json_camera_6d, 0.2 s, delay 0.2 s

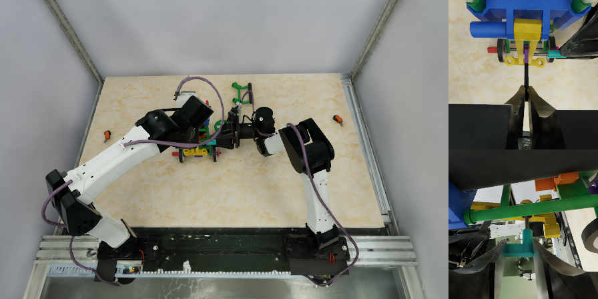R -36 -35 949, -100 4 2, 4 64 77, 32. L -105 -31 851, 2 -18 98, 100 -3 -3, 5. Camera 946, -4 -49 -87
{"right": {"position": [-0.036, -0.035, 0.949], "rotation": [-0.021, -0.768, 0.640, 0.039, 0.639, 0.768], "gripper": 0.032}, "left": {"position": [-0.105, -0.031, 0.851], "rotation": [-0.033, -0.984, -0.177, 0.999, -0.029, -0.025], "gripper": 0.005}}

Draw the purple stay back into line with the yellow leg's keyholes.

{"right": {"position": [-0.036, -0.034, 0.952], "rotation": [-0.012, -0.762, 0.647, 0.040, 0.646, 0.762], "gripper": 0.019}, "left": {"position": [-0.105, -0.031, 0.851], "rotation": [-0.033, -0.984, -0.177, 0.999, -0.029, -0.025], "gripper": 0.000}}
